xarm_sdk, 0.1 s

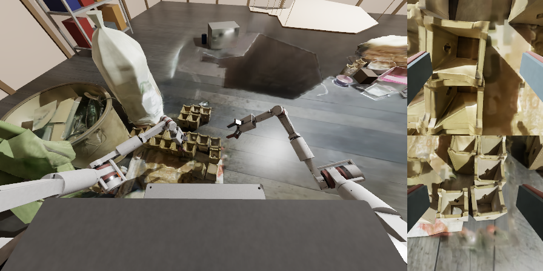R 621 -149 337, 10 66 -74, 99 -15 0, 77. L 591 137 203, 3 -25 -97, -99 14 -7, 77. Base. Camera 117 0 1046, 56 1 -83, 1 -100 0
right.set_servo_cartesian([621.3, -148.9, 336.5, -179.9, -42.2, 81.4])
right.set_gripper_position(839)
left.set_servo_cartesian([591.4, 137.5, 202.5, -176.0, -14.2, -98.8])
left.set_gripper_position(842)
base.move(0.0, 0.0, 0.0)

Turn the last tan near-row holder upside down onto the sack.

right.set_servo_cartesian([621.2, -148.9, 336.4, -179.9, -42.2, 81.4])
right.set_gripper_position(850)
left.set_servo_cartesian([591.5, 137.5, 202.6, -176.0, -14.1, -99.0])
left.set_gripper_position(810)
base.move(0.0, -0.1, 0.0)
